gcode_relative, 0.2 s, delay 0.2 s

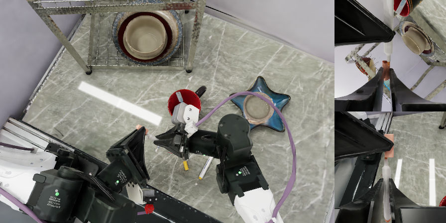R 191 47 233, -24 96 -16, 96 20 -22, 11. L 180 87 260, 82 -25 -52, -28 62 -73, 11. Camera 153 -3 777, 20 11 -97, 43 -90 -1

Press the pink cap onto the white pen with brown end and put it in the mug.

T1 G91 G1 X0.4 Y-0.4 Z-0.2 A0.0 B0.0 C0.0 S0.0
T2 G91 G1 X0.0 Y0.0 Z0.0 A0.3 B0.0 C0.1 S0.0
